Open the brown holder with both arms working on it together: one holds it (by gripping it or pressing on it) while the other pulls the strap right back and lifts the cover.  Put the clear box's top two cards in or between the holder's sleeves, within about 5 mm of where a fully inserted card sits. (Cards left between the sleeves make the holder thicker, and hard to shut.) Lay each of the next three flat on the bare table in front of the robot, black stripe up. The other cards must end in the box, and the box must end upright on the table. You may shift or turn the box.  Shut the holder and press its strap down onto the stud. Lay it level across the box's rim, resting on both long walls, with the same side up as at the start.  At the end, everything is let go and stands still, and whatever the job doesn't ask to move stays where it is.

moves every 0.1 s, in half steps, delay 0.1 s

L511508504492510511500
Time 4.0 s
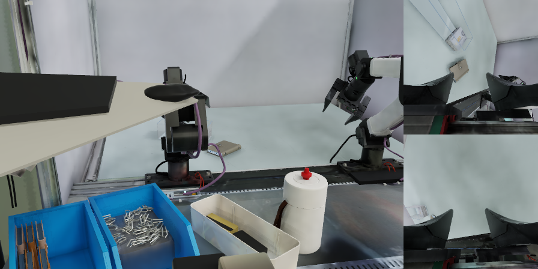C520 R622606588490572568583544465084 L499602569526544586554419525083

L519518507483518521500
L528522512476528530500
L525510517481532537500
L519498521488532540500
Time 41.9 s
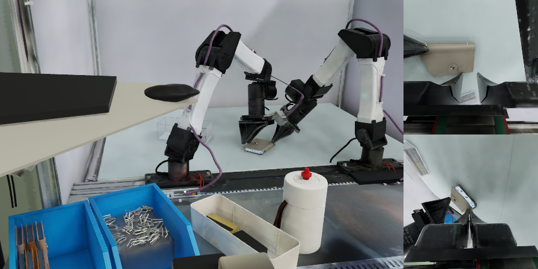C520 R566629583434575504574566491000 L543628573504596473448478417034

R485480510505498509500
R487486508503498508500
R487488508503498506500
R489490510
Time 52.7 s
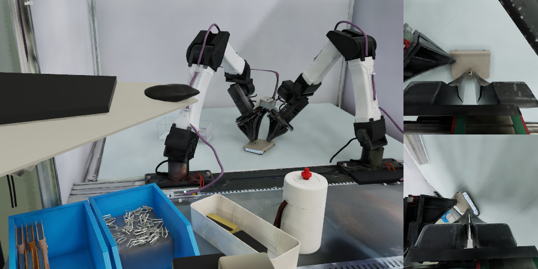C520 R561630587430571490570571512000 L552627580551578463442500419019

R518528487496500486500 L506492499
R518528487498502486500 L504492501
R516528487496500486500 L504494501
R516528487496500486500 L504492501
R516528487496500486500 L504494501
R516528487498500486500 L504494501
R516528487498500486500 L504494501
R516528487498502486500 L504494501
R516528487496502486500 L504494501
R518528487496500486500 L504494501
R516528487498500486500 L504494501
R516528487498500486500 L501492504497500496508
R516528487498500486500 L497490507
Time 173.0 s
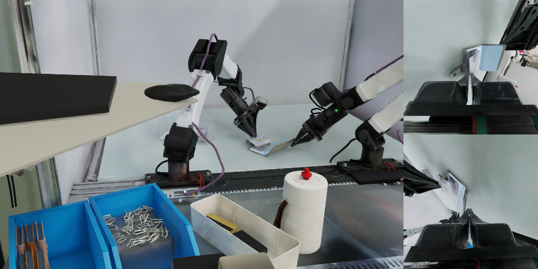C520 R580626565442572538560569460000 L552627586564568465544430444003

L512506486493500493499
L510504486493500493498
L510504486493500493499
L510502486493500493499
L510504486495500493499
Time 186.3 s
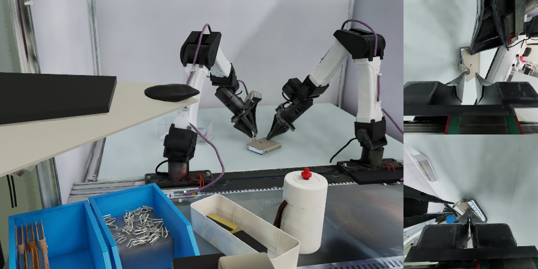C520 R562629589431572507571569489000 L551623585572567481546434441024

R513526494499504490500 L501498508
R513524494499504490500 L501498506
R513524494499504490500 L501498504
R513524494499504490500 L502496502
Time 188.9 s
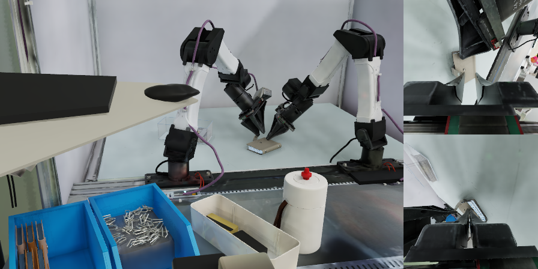C520 R562629589431572507571569489000 L557621581567573488549444433024

R516526498498504488500 L497530494508494511500
R516526498498504488500 L495532495508496511500
R516526498498504488500 L495528495505496509500
R516526498498504488500 L492526497503496508500
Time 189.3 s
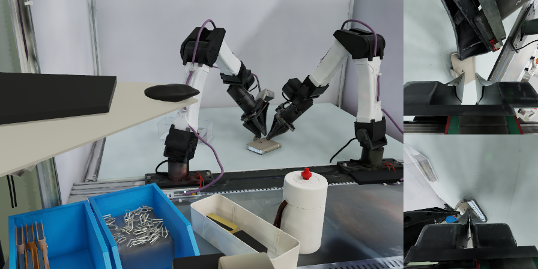C520 R562629589431572507571569489000 L558623580565575490550447431024

R516526498498504488500 L488522500503496506500
R516526498498504488500 L488520500503496506500
R516526498498504488500 L488520498501496506500
R516526498498504488500 L488520498501496506500
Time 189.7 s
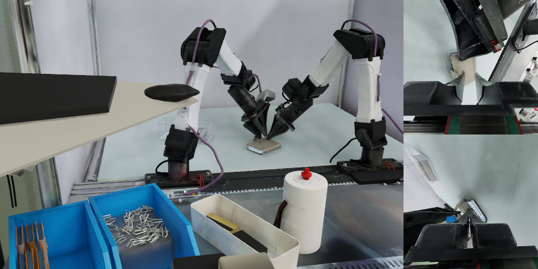C520 R562629589431572507571569489000 L558623580565576492551449431024

R516526498498504488500 L490516497501496504500
R516526496498504488500 L494510501
R516526498498504488500 L496506503
R516526498498504488500 L499502504
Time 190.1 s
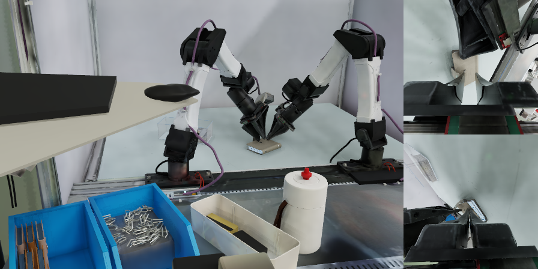C520 R562629589431572507571569489000 L557625579564577493553450432024

R516526496498504488500
R516526496498504488500
R516526498498504488500
R516526496498504488500
R516526496498504488500 L496488503
R516526496498504488500 L495476509
R516526496498504488500 L490460514
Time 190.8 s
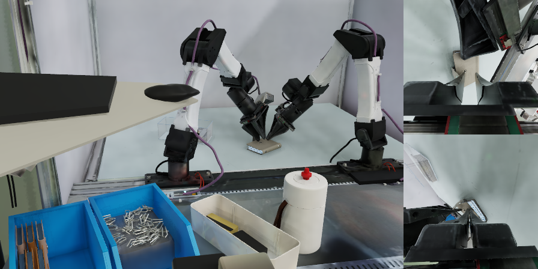C520 R562629589431572507571569489000 L557625580563577493553450431024

R516526496498504488500 L487444520
R516526498498504488500 L479446535500502498500
R516526496498504488500 L472458541497504496500
R516526496498504488500 L469486535493506495500
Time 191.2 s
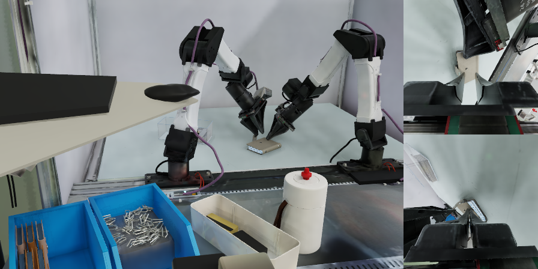C520 R562629589431572507571569490000 L555620584563577495555451432024

R516526496498504488500 L470514527487506492500
R516526498498504488500 L483542507483508492500
R516526496498504488500 L493552495481510493500
R516526496498504488500 L504544489484510490500
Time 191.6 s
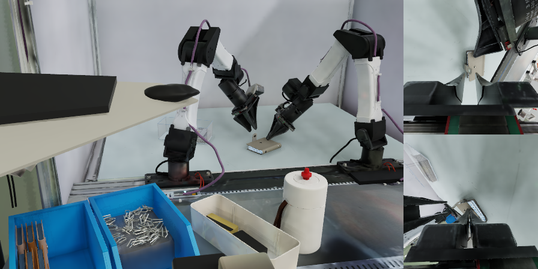C520 R562629589431572507571569490000 L550621589564576495555449434024

R516526496498504488500 L508532489488508490500
R516526496498504488500 L508526489491506491500
R516526496498504488500 L510526486493506493500
R516526496498504488500 L512530484491506493500
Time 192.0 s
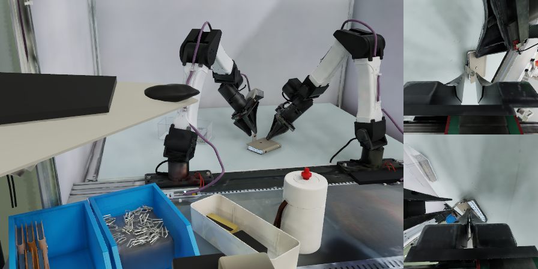C520 R562629589431572507571569490000 L551624589566575492553446434024

R516526496498504488500 L512528484491506493500
R516526496498504488500 L513524482491504495500
R518526495498504488500 L515520478491504495500
R516526496498504488500 L515518478491504495500
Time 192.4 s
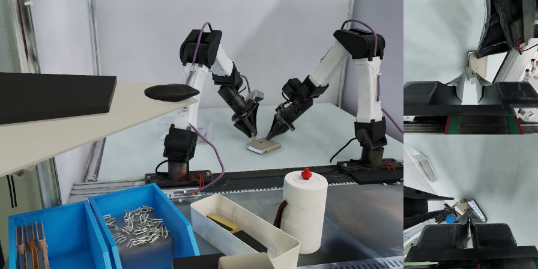C520 R562629589431572507571569490000 L551626588566575492553446434024

R516526496498504488500 L513514480491504495500
R516526496498504488500 L512510484493504495500
R516526496498504488500 L510508486493504495500
R516526496498504488500 L510508486491504495500
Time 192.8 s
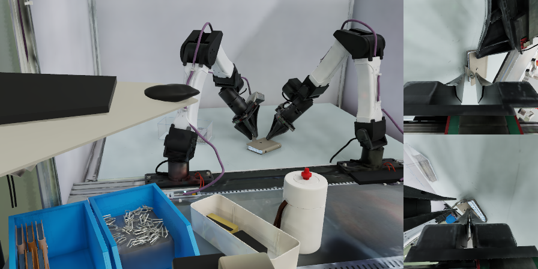C520 R562629589431572507571569490000 L551627587566575491552446434024

R516526496498504488500 L510506486491504495500
R516526496498504488500 L508506489493504497500
R516526496498504488500 L507508491493502497500
R518526495498504488500 L503508493
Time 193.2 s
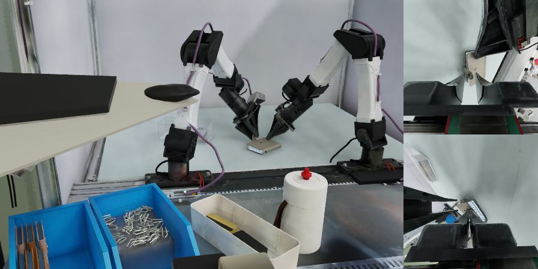C520 R562629589431572507571569490000 L552627586567573490551444434024

R516526496498504488500 L501506496
R516526496498504488500 L499504496
R516526496498504488500 L500502498
R516526496498504488500
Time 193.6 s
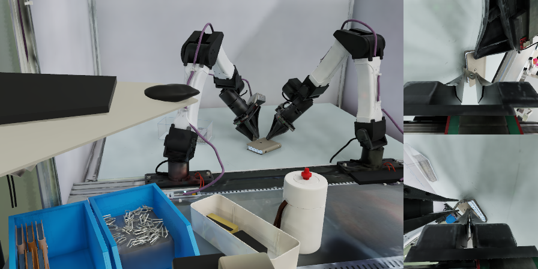C520 R562629589431572507571569490000 L553627586568573488550443435024

R516526496498504488500
R518526495498504488500 L503500493498500500506
R518526495498504488500 L506498489498500500506
R516526496498504488500 L510496484498500500511
R516526496498504488500 L512494482500500502507
R518526495498504488500 L510494484500500502505
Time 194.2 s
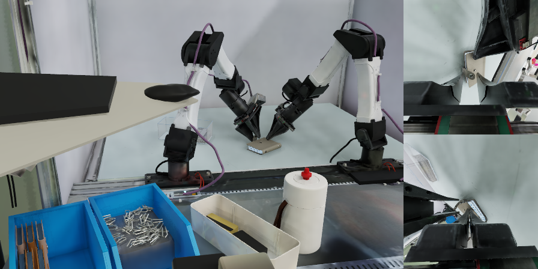C520 R562629589431572507571569490000 L553627585568572488550442436034

R516526496498504488500 L510492482
R518526495498504488500 L511492480
R516526496498504488500 L513490478505502503500
R516526496498504488500 L515488476507502505500
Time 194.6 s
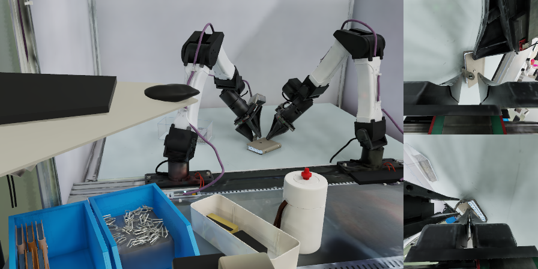C520 R562629589431572507571569490000 L553627585568572488551442437036

R518526495498504488500 L516488473507504505500
R518526495498504488500 L516486473507504505500
R518526495498504488500 L516486473503504504500
R516526496498504488500 L516486473
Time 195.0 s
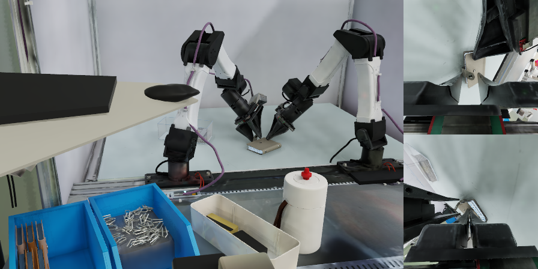C520 R562629589431572507571569490000 L554627585566575491553445435037

R518526495498504488500 L514486474
R518526495498504488500 L514486474
R518526495498504488500 L514486474
R516526496498504488500 L514486474
R516526496498504488500 L514486474
R518526495498504488500 L514486474
R518526495498504488500 L514486474
R518526495498504488500 L514486474
R518526495498504488500 L514486474
R518526495498504488500 L514486474
R516526496498504488500 L514486474
R518526495498504488500 L511482478
R518526495498504488500 L508480483
R518526495498504488500 L510480482
R516526496498504488500 L508480483
R518526495498504488500 L508480483
R518526495498504488500 L508480483
R518526495498504488500 L508480483
R518526495498504488500 L508480483
R518526495498504488500 L508480485
R518526495498504488500 L508480487
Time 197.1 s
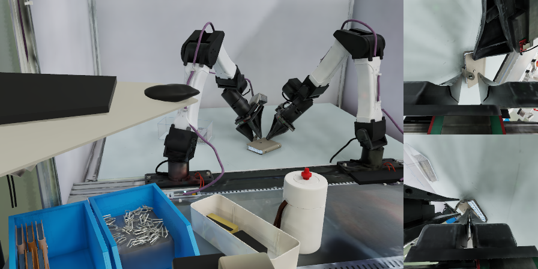C520 R562629589431572507571569490000 L554627585565575491553446435037

R518526495498504488500 L508482487500504498495
R516526496498504488500 L507484491499502496495
R518526495498504486500 L504488499
R518526497498504486500 L501494506
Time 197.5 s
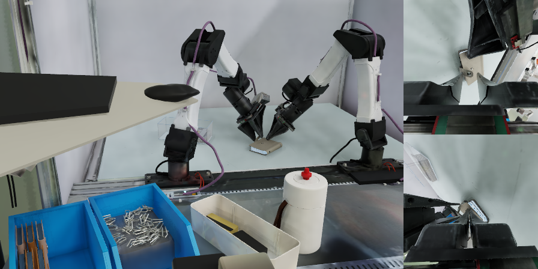C520 R562629589431572507571570490000 L555626582564576489552446434034

R518526497498504486500 L499498508
R518526497498504486500 L499498510
R518526497498504486500 L499498510
R518526497498504486500 L499498508
R518526497498504486500 L499498508
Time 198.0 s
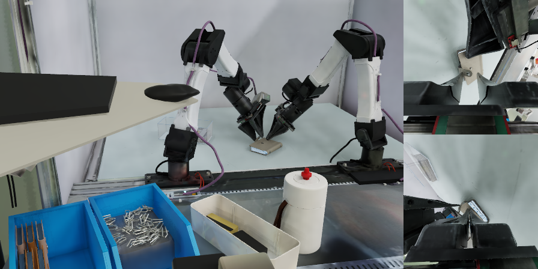C520 R562629589431572507571570490000 L555625582565575489552445434033

R518526497498504486500 L499500508
R518526497498504486500 L499502508
R518526497498504486500 L497502508
R518526497498504486500 L499502508
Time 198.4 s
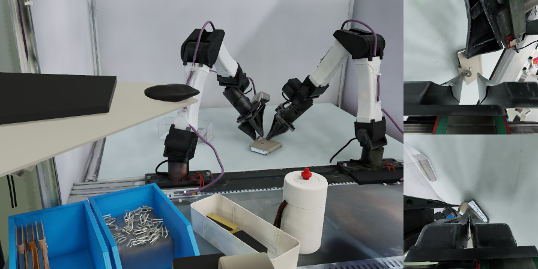C520 R562629589431572507571570490000 L555625582566574488551444435033

R518526497498504486500 L499498508499492506491
R518526497498504486500 L501496508496484511491
R518526497498504486500 L505494507490478518487
R518526497498504486500 L507494507487476522492
R518526497498504486500 L508502501489482522493
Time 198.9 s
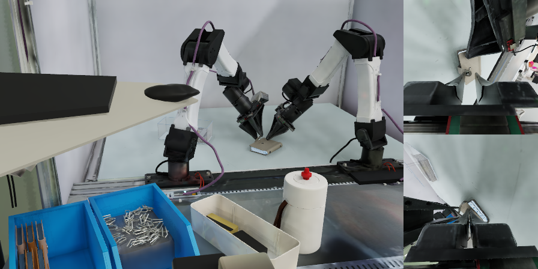C520 R562629589431572507571570490000 L556624582566575489556442440021

R518526497498504486500 L505518493493490521500
R518526497498504486500 L505520491494494515500
R518526497498504486500 L504524489494498513500
R518526497498504486500 L498532488496498515500
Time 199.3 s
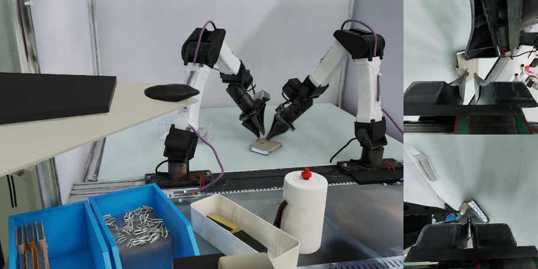C520 R562629589431572507571570490000 L557623582563577490561443445017

R518526497498504486500 L497536490496500515500
R518526497498504486500 L496540488496500517500
R518526497498504486500 L494546489496502517500
R518526497498504486500 L493546491496500517500
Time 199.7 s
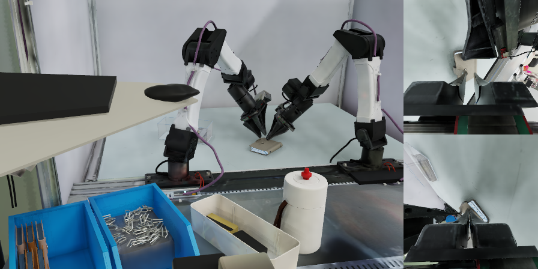C520 R562629589431572506571570490000 L558623581563577489561443446017

R518526497498504486500 L489546494496500517500
R518526497498504486500 L489546494496500517500
R518526497498504486500 L489546494496500517500
R518526497498504486500 L489546494496500517500
R518526497498504486500 L489546494496500517500
R518526497498504486500 L487544494498500516500
R518526497498504486500 L487542496498500514500
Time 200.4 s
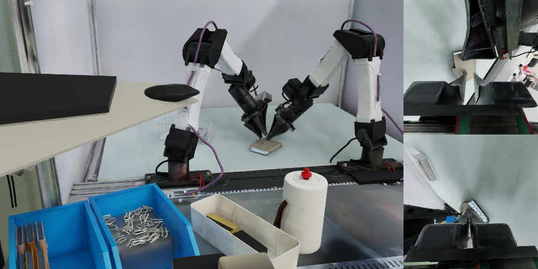C520 R562629589431572506571570490000 L559623580562577489562442447016

R516526498498504486500 L487540496500500514500
R516526498498504486500 L487540496500502514500
R516526498498504486500 L487540496500502514500
R516526498498504486500 L487540496500502514500
R516526498498504486500 L487540496500502514500
R518526497498504486500 L487540496500502514500
R518526497498504486500 L485540496500502514500
R516526498498504486500 L485540496500502514500
R516526498498504486500 L485540496500502514500
R516526498498504486500 L500500500500500500500
R518526497498504486500
R518526497498504486500
R516526498498504486500
R518526497498504486500 L500506500503500506500
R516526498498504486500 L500510498505500509500
R518526497498504486500 L502512498505500509500
R518526497498504486500 L501516496505500509500
R518526497498504486500 L501520496505500509500
R516526498498504486500 L501522496505500507500
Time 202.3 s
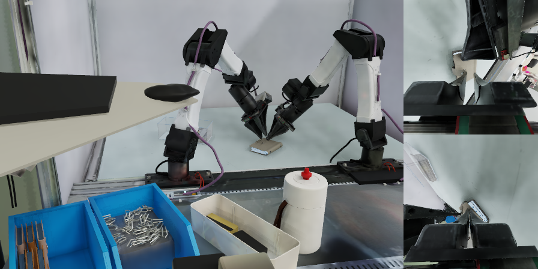C520 R562629589431572506571570490000 L559623580562578489563443447016

R516526498498504486500 L499524496505502507500
R516526498498504486500 L499526494505502507500
R518526497498504486500 L499526494505502507500
R518526497498504486500 L499526494505502507500
R516526498498504486500 L499526496505502507500
R516526498498504486500 L499526494505502507500
R518526497498504486500 L499526494505502507500
R518526497498504486500 L499526494505502507500
R516526498498504486500 L499526494505502507500
R516526498498504486500 L499526496505502507500
R516526498498504486500 L499526494505502507500
R518524497498504486500 L499526496505502507500
R518526497498504486500 L499526494505502507500
R518526497498504486500 L499526494505502507500
R516526498498504486500 L499526494505502507500
R516526498498504486500 L499526494505502507500
R518526497498504486500 L499526496505502507500
R518526497498504486500 L499526492503504510500
R516524498498504486500 L498526488502504512500
R518526497498504486500 L498530486500504512500
R516526498498504486500 L498534484500506514500
R518526497498504486500 L498534484500504514500
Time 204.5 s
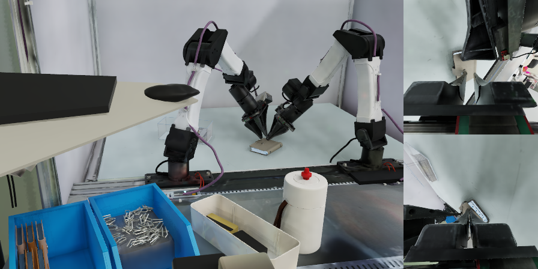C520 R562629589431572506571570490000 L559623580561578489563443447016

R518524497498504486500 L498534484500504512500
R518524497498504486500 L498534484500504512500
R516524498498504486500 L498534484500504512500
R516524498498504486500 L498534484500504512500
R518526497498504486500 L498534484500504512500
R518526497498504486500 L496534484500504512500
R518526497498504486500 L496534484500504512500
R518526497498504486500 L496534484500504512500
R518524497498504486500 L496534484498504512500
R518524497498504486500 L496534484500504512500
R518524497498504486500 L496534484498504512500
R518524497498504486500 L496534484498504512500
R518524497498504486500 L496534484498504512500
R518526497498504486500 L498534484500504512500
R518524497498504486500 L496534484498504512500
R518524497498504486500 L496534484498504512500
R518524497498504486500 L497514492501502508500
R518524497498504486500 L498494500505502503500
R518524497498504486500 L493486493518500512508
R518524497498504486500 L490478485531498520508
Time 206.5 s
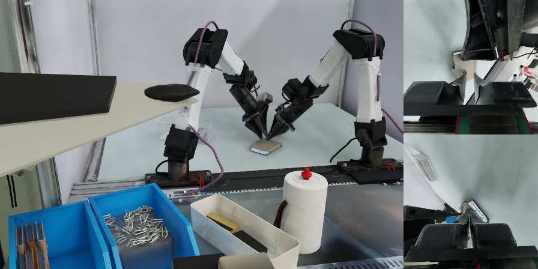C520 R562629589431572506571570490000 L559623580561579490564444447017

R518524497498504486500 L482476476544496526525
R518526497498504486500 L476476471549492529519
R518524497498504486500 L471484482553488531531
R518526497498504486500 L472488502561484529519
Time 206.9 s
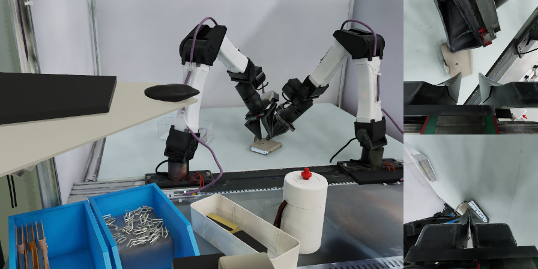C520 R562629589431572506571570490000 L559621572552585499566458438044

R518526497498504486500 L471496510563482527531
R518526497498504486500 L474502516560482525519
R518526495498504486500 L478498528551482519513
R518526497498504486500 L482498539542484512506
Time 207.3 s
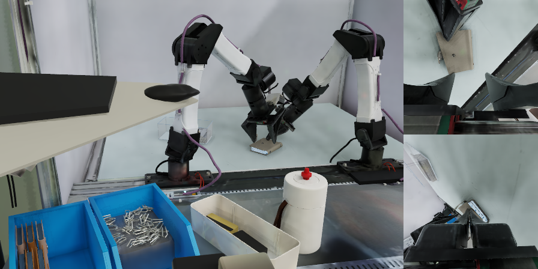C520 R562629589431572506571570490000 L557623565541590518570482431078

R518526497498504486500 L484496545535484507505
R518526497498504486500 L486498541531486506500
R518526495498504486500 L489496534529488504500
R518526497498504486500 L491498532527490502500
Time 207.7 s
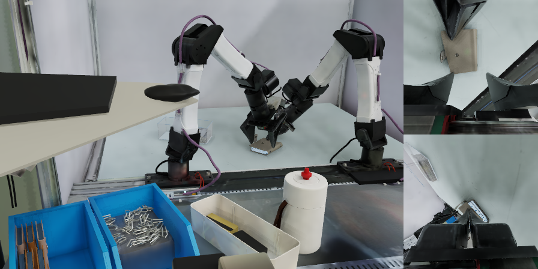C520 R562629589431572506571570490000 L556626566536589527572492431082

R518526497498504486500 L490498530525490502500
R518526497498504486500 L491492532522490501500
R518526497498504486500 L492486531520490499500
R518526497498504486500 L492484531518490499500
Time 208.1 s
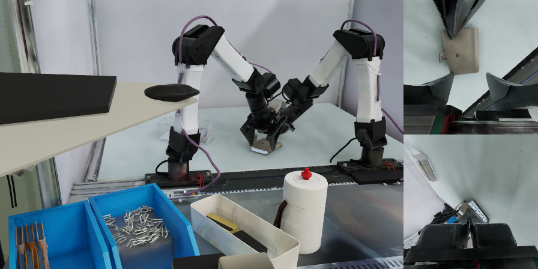C520 R562629589431572506571570490000 L555627567534589531573496431082

R518526497498504486500 L490484530516490500500
R518526497498504486500 L490484528516492500500
R518526497498504486500 L490486526516492500500
R518526497498504486500 L491486524514492500500
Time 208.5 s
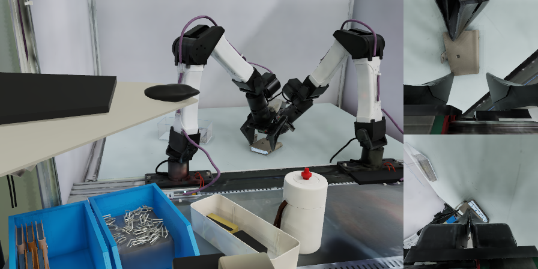C520 R562629589431572506571570490000 L555627568534588534573497432082

R518526495498504486500 L493486519510494499500
R518526497498504486500 L498488514506496499500
R518526497498504486500 L499496506
R518526495498504486500
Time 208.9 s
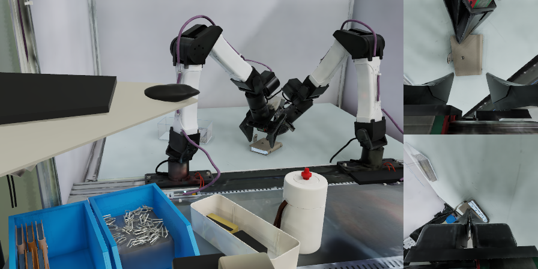C520 R562629589431572506571570490000 L555625570534586539575501434082

R518526497498504486500
R518526497498504486500
R518526497498504486500
R518526497498504486500 L501506504500496500500
R518526497498504486500 L499514508500492500500
R518526497498504486500 L499522508500492500500
R518526495498504486500 L499532506
